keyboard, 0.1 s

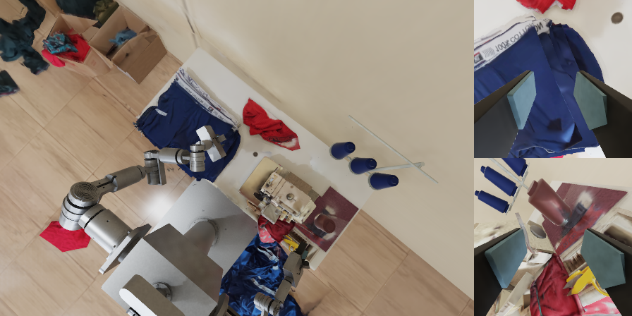R 307 1194 -287, 55 46 70, 25 70 -66, 61. L -85 1186 211, 21 95 25, 47 13 -87, 43. Camera 1308, 0 99 11, 100 0 0

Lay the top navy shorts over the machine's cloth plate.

R> f1 i4 e3 j5 x1 L> a2 f2 s4 q2
